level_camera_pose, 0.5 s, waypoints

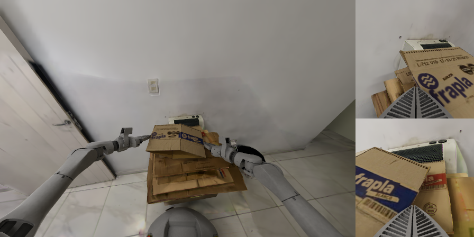R 201 612 524, -43 47 77, 90 23 36, 0. L -222 564 558, 55 44 71, 83 -28 -48, 0. Base. Camera 1504, -1 58 81, 100 1 0
R550653381457547577590523536000 L444641390555544571583472452000 B500500500

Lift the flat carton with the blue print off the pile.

R550653379456546577590524537000 L446642387555544571583473452000
